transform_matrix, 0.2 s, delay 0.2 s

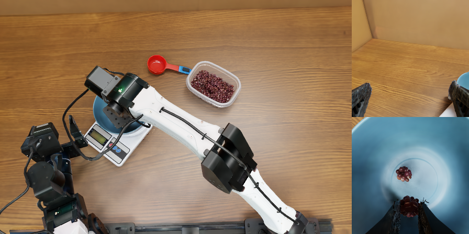R 333 176 105, 20 19 -96, 64 -77 -1, 17. L 275 344 180, 95 27 -17, 27 -96 0, 90. Camera 31 28 897, 34 0 -94, -3 -100 -1
right matrix: 0.745 0.636 0.203 0.333 0.608 -0.772 0.186 0.176 0.275 -0.015 -0.961 0.105; gripper: 0.017
left matrix: 0.166 0.272 0.948 0.275 0.046 -0.962 0.268 0.344 0.985 -0.001 -0.173 0.180; gripper: 0.090

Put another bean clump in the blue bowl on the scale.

right matrix: 0.721 0.670 0.176 0.329 0.639 -0.741 0.205 0.189 0.268 -0.035 -0.963 0.101; gripper: 0.014
left matrix: 0.167 0.272 0.948 0.275 0.047 -0.962 0.268 0.344 0.985 0.000 -0.174 0.180
